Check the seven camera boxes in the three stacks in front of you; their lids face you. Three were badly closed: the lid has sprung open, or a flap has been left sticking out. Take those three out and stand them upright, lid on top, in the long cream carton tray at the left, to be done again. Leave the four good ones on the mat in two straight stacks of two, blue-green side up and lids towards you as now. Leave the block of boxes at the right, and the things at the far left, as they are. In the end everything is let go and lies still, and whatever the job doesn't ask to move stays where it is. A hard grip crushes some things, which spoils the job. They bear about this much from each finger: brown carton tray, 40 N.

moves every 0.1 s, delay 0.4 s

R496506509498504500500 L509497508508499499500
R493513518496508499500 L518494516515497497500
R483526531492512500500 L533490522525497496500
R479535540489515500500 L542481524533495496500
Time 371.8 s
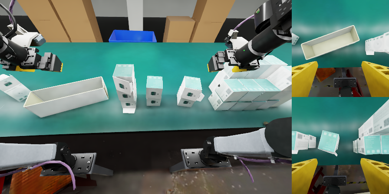C550 R578564343501590543600499501093 L402561336500587549600498503093

R478541543487517500500 L551475525541493494500
R479542542487518501500 L556471527546492492500
R485534534491517500500 L560471527547491491500
R490528526493516500500 L561467527547490491500
R497518515496512499500 L561466524544489490500
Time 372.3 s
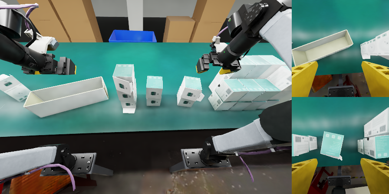C550 R571575350501595531600500496093 L415564339504579561600496498093

R500512510497509499500 L560465520542488488500
R501504507499506498500 L555469516537488489500
R501500505500504498500 L554476514532489491500
R501498504500503498500 L542481511527491493500
R501497504501502498500 L534484508523493494500
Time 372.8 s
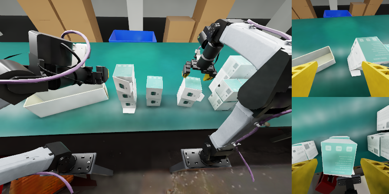C550 R565591360503599513598500481093 L446566343511546588599498489093

R501497504501502498500 L520485505518494496500
R501497504 L514487503515496497500
R501497503 L506490502511497498500
R501499502 L503495501508497500500
L501495500505498500500
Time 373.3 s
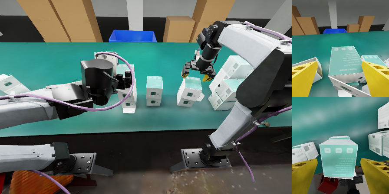C550 R565592360503599512597500478093 L469567346509519598600500491093

L501495499504499499500
L500495499503499499500
L500496499
L501496499
L501497499
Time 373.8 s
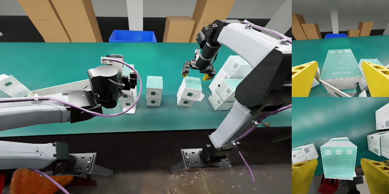C550 R565592362504599513597499476093 L472566347507511599600501493093

L501498499
hold
hold
hold
R499505500 L502504501500498500500
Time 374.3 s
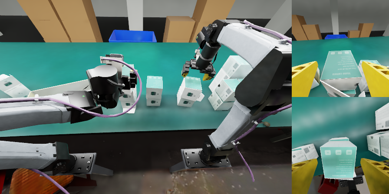C550 R565592362505599513597499476093 L472565347506509599600501493093

R498511500 L503509501500495500500
R499511499 L503508501500496500500
R499511498 L500503500500497499500
R500507498 L497497500500498498500
R500506498 L497496500
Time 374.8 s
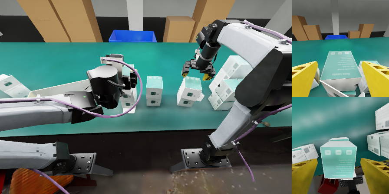C550 R565592362505599513597499476093 L472566347505508600600501495093

R500506498 L498497500
R500506497 L499497500
R500504498 L499497500
L499497500
R500498500 L499497500
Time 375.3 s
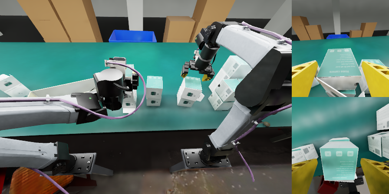C550 R565593362505599513597499476093 L473568347502508600600503497093

R500498499 L499497500
R500498499 L499497500
R500497498 L499497500
R500497499 L499496500
R500497499 L500495500
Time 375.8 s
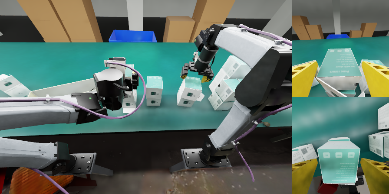C550 R565595362505599512597498476093 L473568347502508600600502498093

R500497499 L500495500
R500497499 L500495500
L500495500
L500496500
L500498500
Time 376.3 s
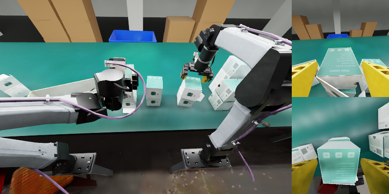C550 R565595362505599512597498476093 L472569347502509600600502498093

hold
hold
hold
R500505503502501500500 L500504500501500499500
R499509507504501500500 L500507500502499497500
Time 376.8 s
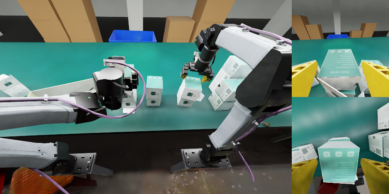C550 R565594362505599513597499476093 L472567347502508600600501498093

R500519507504501500500 L500517500502499497500
R499526507503500500500 L500527500502499498500
R500524505 L501540500
R500520503501500500500 L502546501
R500509505 L501541500498500503500
R500503506 L500534499498501503500
R500500505503500500479 L500524499
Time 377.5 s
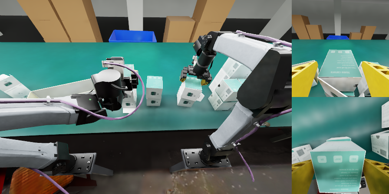C550 R565601361505599512597499476093 L472569347502506600600497499093

R500501504502500500479 L500520499
R500501502501500500488 L500519499498500503500
R500501503501500500491 L500519499498501503500
R500501502501500500491 L500520499498501503500
R500501502501500500492 L500520499498501503500
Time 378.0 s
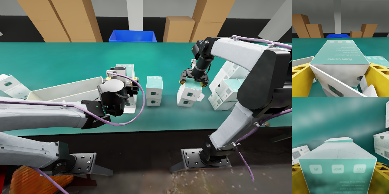C550 R565605361505599513597499476084 L472577347501507600600498499093

R500501502 L501516499498501503479
R500501502 L501508500499500501479
R500501502 L501503500500500500487
R500501502 L501503500500500500488
R500501502 L501503500500501501489
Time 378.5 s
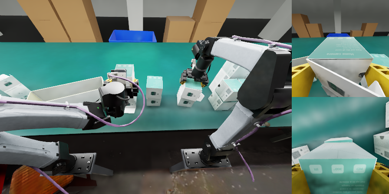C550 R565605361505599513597499476081 L472580347501508600600500499090

R500500502 L501503499500501501489
R500489499499500499490 L501503499
R500477496 L501503500
R492464500502503510490 L500496499497500504490
R483453503505507521490 L499489499496500507490
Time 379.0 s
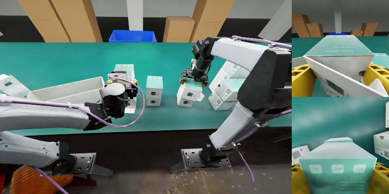C550 R565605361505599513597499476081 L472581347501507600600500499084

R468446503508511532490 L497485500492500504490
R455441502509514540490 L494481501490500501490
R442433504512515543490 L483482507485500497490
R431426508515515546490 L475484512481500493490
R425422513519515546490 L461487518476498491490
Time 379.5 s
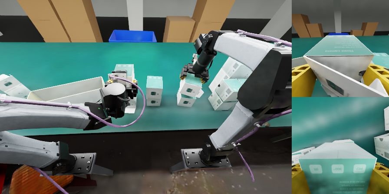C550 R562597364497598519596508473081 L472581347501509600600501499084

R418420517521514547490 L452491518472496489490
R416423514520512549490 L445495515467496489490
R417425513518511550490 L443497509464497489490
R422427514518510548490 L443499502461497489490
R427424514520511547490 L447499497460497488490
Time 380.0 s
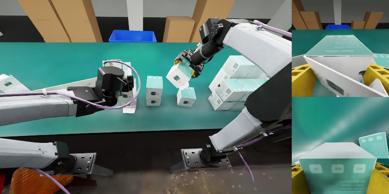C550 R543579367462585537575552459081 L465578353501529596600497500084

R435425513520510543490 L453500494460497488490
R443425512520510539490 L457498491462497488490
R454429512519509534490 L458497489464497489490
R462434512518509529490 L458496487465497490490
R472448510515507523490 L462497488469499493490
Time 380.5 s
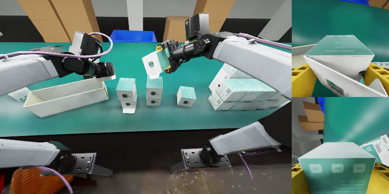C550 R515567369438557553540582459081 L442580361496565576598489514084

R477461509512504517490 L465497487472500494490
R487471510509503512490 L472496487477501496490
R493476510508502508490 L476494488481501496490
R496476508508502507490 L482491490488501497490
R497475507508501507490 L486489492492501498490
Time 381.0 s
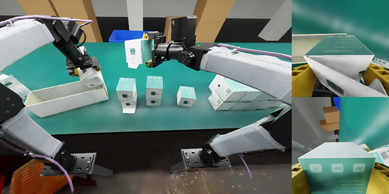C550 R494554369428528564508594468081 L421585364499594533594489533084

R496475506508501506490 L492486491496501498490
R496476505508500506490 L496485490498502498490
R496477505508500505490 L498485490
R497479504507500505490 L498485490
R498481502506500504490 L497485491
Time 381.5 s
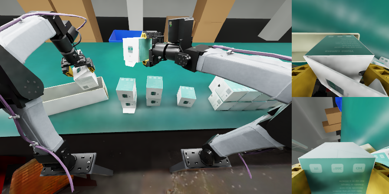C550 R492553370429525566503595468081 L412589366501599514592494538084

R499484501504500503490 L497484492
R499488500503500502490 L497486493
R500491500 L499490494
R500494500 L501495495
R500497500 L501496497
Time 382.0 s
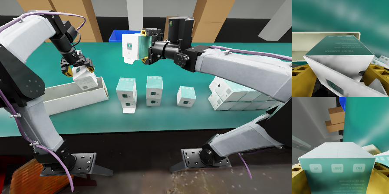C550 R491550372429519567500596473081 L412588365502599513593493537084

L500496499
L500496500
L500496501
R500502500 L500496500
R500502500 L500496500
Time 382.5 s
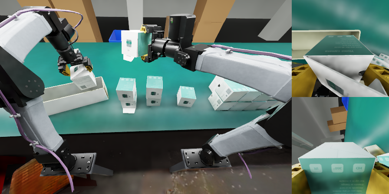C550 R491547372428516568498597475081 L411586363503599511593493536084

R500502500 L500496501
R500502500 L500496501
R500502500 L500496500
R500502500 L500497500
R500502500 L500497500
R500502500
R500502500
L500502501
L500502501
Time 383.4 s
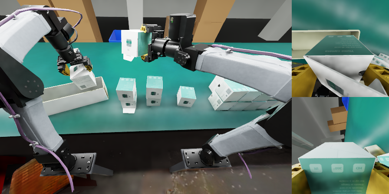C550 R491547372428516568498597475081 L411585363503599512593492536084

L500502501
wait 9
L500508502498500500490
L500514503496500500490
L500524505492500500490
L500535507489500500490
L500548510487500500490
L500554511486499500490
L500558514488499501490
L501563516490499501490
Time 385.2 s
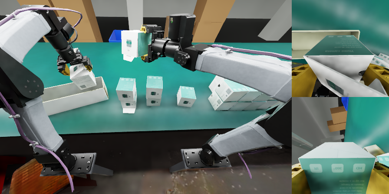C550 R491547372428517568498597475081 L411587364503599511593493536084

L501561511493499501490
L500558505494499501490
L500548497494499501490
L500541495494499501490
L501531494494499501490
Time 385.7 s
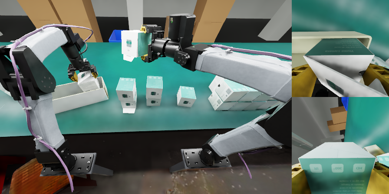C550 R491547372428517568498597475081 L411604369504600500593497537083

L501524494495499501490
L500520494495499501490
L501519493494499501490
L501517492494499501514
L501516492494499501511
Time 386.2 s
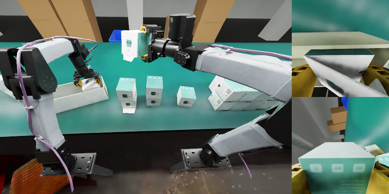C550 R491547372428517568498597475081 L411614369504600497593497537083

L501503486491499501508
L501490481489500501500
L501468487494500501500
L501450494500500501500
L511439498514505496500
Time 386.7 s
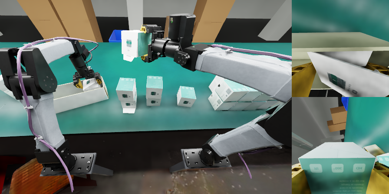C550 R491547372428517568498597475081 L411616369504600497593498538092

L521434496524510492500
L536428487531514491500
L549418487539517490500
L561419488542519491500
L566425489542519491500
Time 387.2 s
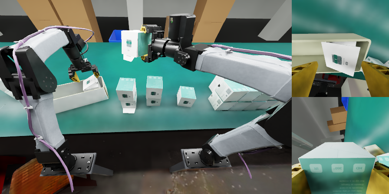C550 R491547372428517568498597475081 L411603371504600502593496538092

L567432492542518493500
L567434494542517494500
L568431496543515494500
L566427497545513493500
L565428498545514493500
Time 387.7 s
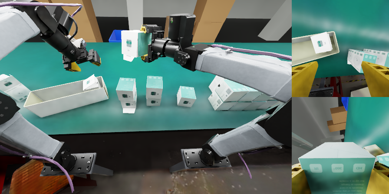C550 R491547372428517568498597475081 L431572360518588543596474511092

L564429498545515494500
L555437502543514495500
L546444504541513496500
L531456507535510497500
L522462506531509497500
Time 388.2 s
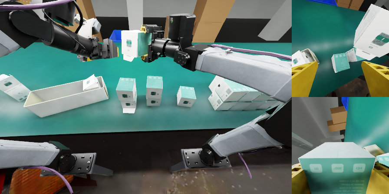C550 R491547372428517568498597475081 L461552352541559569591471471092

L512470505525507497500
L506476503520505498500
L503476500516504497500
L502475499513503497500
L502475497511503496500
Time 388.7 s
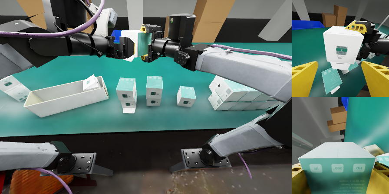C550 R491547372428517568498597475082 L477544353554535576584483448092

L501477497510503496500
L501478497510502496500
L501478497509502496500
L501481497508502497500
L501486499506501498500
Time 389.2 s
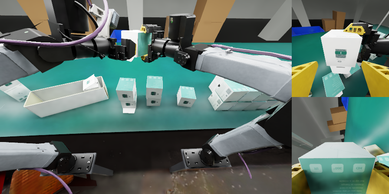C550 R491547372428517568498597475082 L478543354556530577583487445092

L501493500503501499500
hold
L501502500
L500503500
L500503501
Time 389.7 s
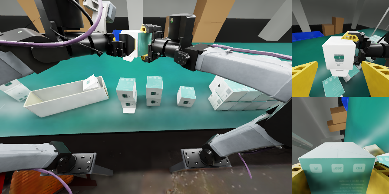C550 R491547372428517568498597475082 L478537353558522579581489443092

L500503501
L500503500
L500503500
L500503500
L500502500
L500502500
L504505505500501499500
L507508510501502498500
L509514513500502498500
L509517516
L506513515
L503508511
L502501508
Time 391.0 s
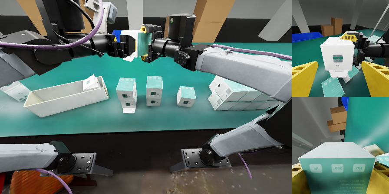C550 R491547372428517568498597475082 L480538353560521577580489441093

L501499507
L501501507
L500502507
L500502506
L501502504
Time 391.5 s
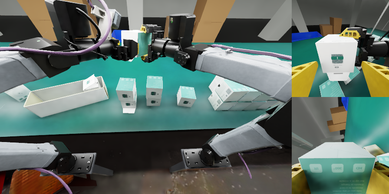C550 R491547372428517568498597475082 L481542355561521577579488440093

hold
hold
hold
hold
L502500504
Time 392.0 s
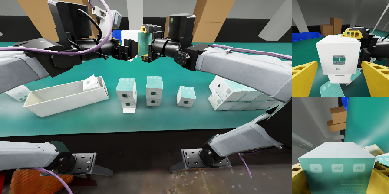C550 R491547372428517568498597475082 L481543357560521577580488441093

L505500509
L508501514
L510499516
L509491513
L506485509503500497500
L503482505503500496500
L501482502503500496500
L501483501503500497500
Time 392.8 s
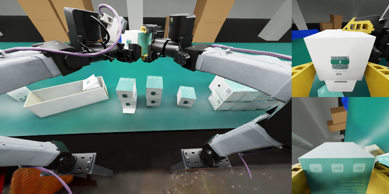C550 R491547372428517568498597475082 L484548361560525576580488441093

L500485501502500497500
L500485501502500498500
L500486501502500498500
L499489501
L499495500
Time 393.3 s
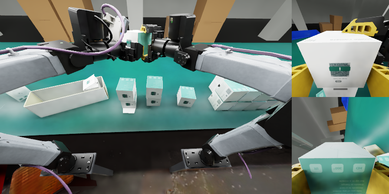C550 R491547372428517568498597475082 L486548363560523576580488441093

hold
hold
hold
hold
hold
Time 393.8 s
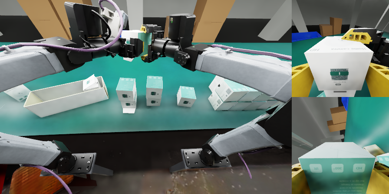C550 R491547372428517568498597475082 L486544363561521577579488440093

hold
L500502500
L500502500
L500502500
L500502500
L500502500499500500480
L500502500499500500480
L501502499499500500488
L501502499500500500490
L501501499500500500491
L501502499500500500491
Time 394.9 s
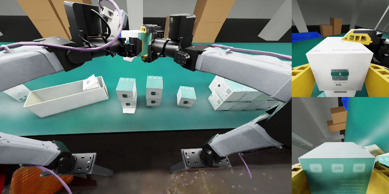C550 R491547372428517568498597475082 L485543363561520577580488441084

R500500500500500500514
R500499500500500500512
R508500491499500499509
R516501483
R529502470501499494500
R540503458503499489500
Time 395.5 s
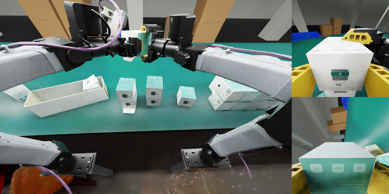C550 R491547372428516568498597475088 L485544363560521577580487441082

R546515451508502476500 L486509498493497502490
R546530451512505466500 L474520495485496505490
R533554450512507459500 L455527489477492507490
R519583452506510454500 L439520486474489506490
R499606457500510451500 L426506478473487504490
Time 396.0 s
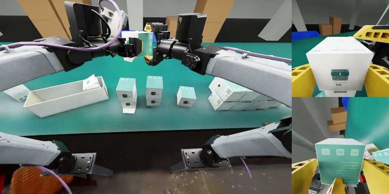C550 R498545364429517568501597478093 L486544363561521576579486440082

R492613464498512450500 L419490471474486502490
R483610474498512448500 L416482468476485501490
R477607482498511446500 L418485466475486502490
R474601498497509442500 L421496467474486503490
R474587508497507440500 L424506468472487504490
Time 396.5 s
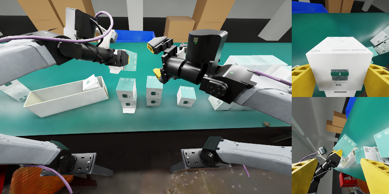C550 R502550343436522574529596497093 L469563363547554570588480457081

R480555523497505445500 L426521475470488506490
R487540528496502447500 L427530478468488506490
R501529530494501449500 L430535482469487506490
R510527530492500450500 L431535484471486506490
R521526528492500453500 L439534488474487507490
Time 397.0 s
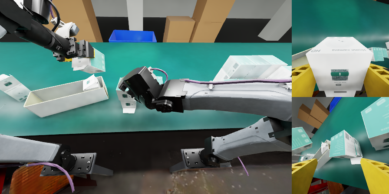C550 R480586337463555575578563493093 L428560357522578559597476494081

R527527523491500456500 L445534491476487507490
R531529512490500459500 L457530492480490506490
R531528507491499463500 L465525491483492505490
R530529501492500467500 L475517490486494503490
R529528500493500471500 L482510490489495502490
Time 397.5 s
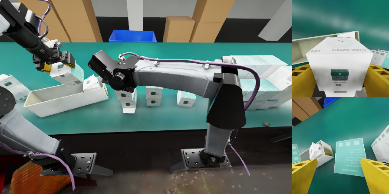C550 R465586351483565574594533492093 L398576356506595530596486525081

R528527499494501475500 L490503489492497501490
R529527498494501477500 L496498487494498501490
R529526498495501479500 L498495487495499500490
R528526499495501480500 L499495487495499500490
R527525499495501480500 L499495487495499500490
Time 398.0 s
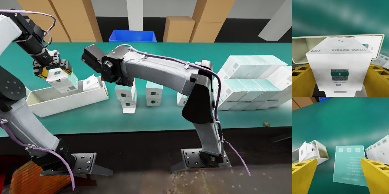C550 R464586355493570571598517493093 L386587358499599516593495535081

R527525499495502480500 L499495487495499500490
R525524498495502482500 L499497488495499500490
R520518496496501486500 L500499489496499500490
R515509495497500491500 L500501492496499499490
R511504495498500494500 L501501496
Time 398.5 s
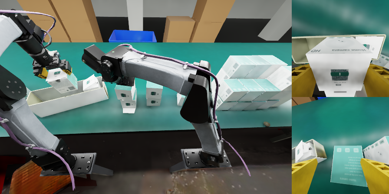C550 R465586355495570571599513493093 L386587358499599515593496536081

R508504496498500496500 L501500498
R506503497498500497500
R504502498
R502500499
hold
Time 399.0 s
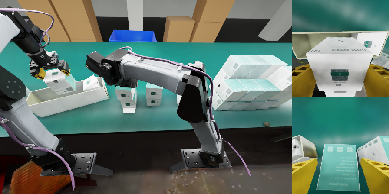C550 R470592355506572569600500492093 L385586355499599511593497537081

hold
R499498500
R499498500
R499498499
R499498499
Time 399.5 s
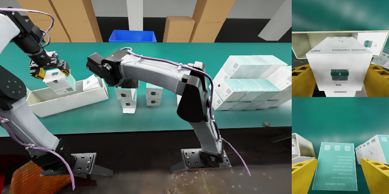C550 R471593355508573568600497492093 L386586355499599511593497537081

R499498499
R499498499
hold
R497495501500503501500 L499508502498501500490
R494492502500506501500 L499516504496500499490
R493492502501506502500 L498528506492500497490
R495502501500504500500 L498537507490501496490
R501516498499503497500 L493547512495500498490
R499519500500502497500 L489551516502499501490
R497518500 L491552510503499502490
R497515501 L494550506503499502490
R495509502 L497538501502499501490
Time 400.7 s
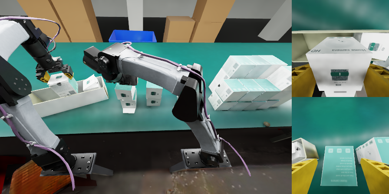C550 R470588356508573568599500488093 L385595356502600502593498537081

R494508502 L499530497500500500490
R494507502 L499517498
R494507502 L499510498
R495507503 L499507497
R496507502 L500507495
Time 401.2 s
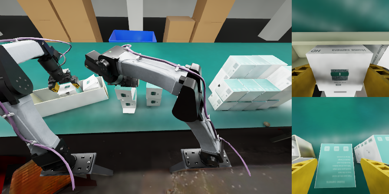C550 R472591355511574567599496488093 L384614358503600500592498538081

R497507501 L500507494
R498504500 L500505494
L500502496
L500502496
L500502496
